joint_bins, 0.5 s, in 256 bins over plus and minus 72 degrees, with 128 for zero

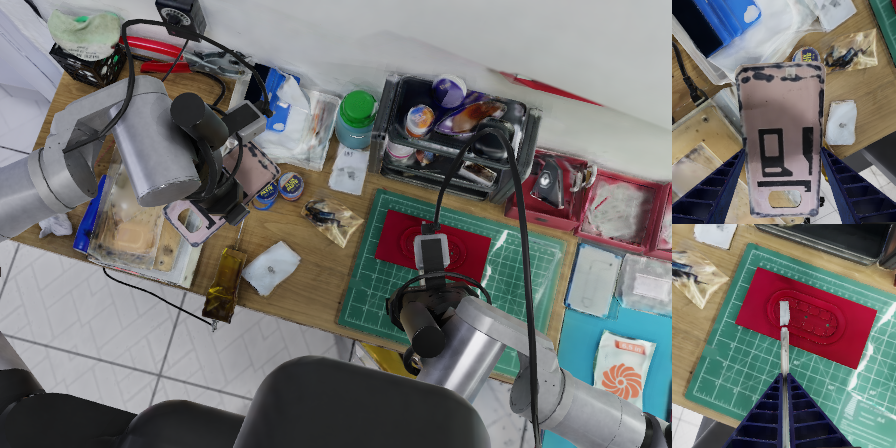R joints -35 -43 54 -132 -25 91 -33, 300 -91 52, 41 16 -90, 34 -94 -1, 7. L joints -44 64 -34 -117 70 91 69, 356 223 132, 15 -10 -98, -54 -84 1, 76. Camera 135 2 1082, 22 5 -97, 24 -97 0

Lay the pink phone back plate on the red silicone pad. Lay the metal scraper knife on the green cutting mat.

149 106 108 129 126 115 143 0 106 103 108 140 123 129 146 86
